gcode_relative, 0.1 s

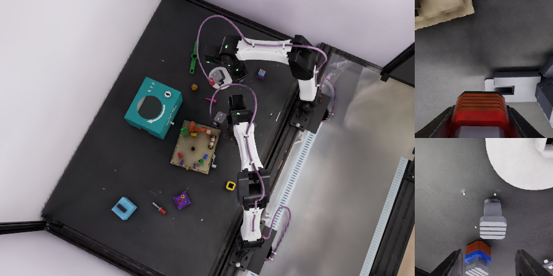R 311 -281 94, -17 -17 -97, 77 -63 -3, 35. L 219 -57 58, 0 -2 -100, -11 -99 2, 32. Camera 192 275 1369, 9 -20 -98, -90 -43 0

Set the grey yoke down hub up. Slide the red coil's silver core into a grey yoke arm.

T1 G91 G1 X-0.3 Y-0.2 Z-1.7 A0.2 B0.1 C-0.1 S34.9
T2 G91 G1 X-0.1 Y-0.5 Z-1.3 A-0.3 B0.3 C-0.3 S0.0
